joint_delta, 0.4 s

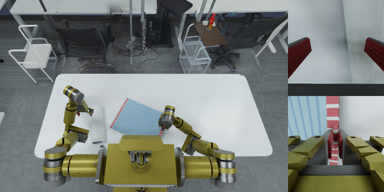R joints -67 100 -151 115 21 -133 -80, 329 -170 48, 0 0 -100, -41 -91 0, 9. L joints -121 -84 107 -116 -25 143 -32, 404 429 104, -2 -1 -100, 0 -100 1, 83. Camera -111 -1 1320, 49 -1 -87, 1 -100 2

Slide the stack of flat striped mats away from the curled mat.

R501484510512508499483491 L502508503496480500534500
